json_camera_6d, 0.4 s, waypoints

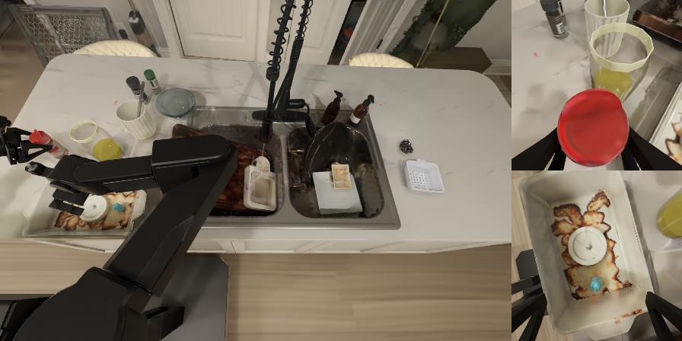R -484 58 627, -45 31 84, 22 -87 44, 99. L -691 -90 719, 58 -22 78, 66 69 -30, 47. Base. Camera 792, 4 -44 -90
{"right": {"position": [-0.484, 0.058, 0.627], "rotation": [-0.867, -0.380, -0.324, 0.218, -0.872, 0.438], "gripper": 0.099}, "left": {"position": [-0.691, -0.090, 0.719], "rotation": [0.474, -0.693, -0.543, 0.659, 0.689, -0.302], "gripper": 0.047}, "base": [0.000, 0.000, 0.000]}

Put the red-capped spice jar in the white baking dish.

{"right": {"position": [-0.448, 0.056, 0.622], "rotation": [-0.846, -0.474, -0.244, 0.345, -0.836, 0.427], "gripper": 0.100}, "left": {"position": [-0.665, 0.002, 0.663], "rotation": [0.475, -0.674, -0.566, 0.628, 0.710, -0.318], "gripper": 0.032}, "base": [0.000, 0.000, 0.001]}
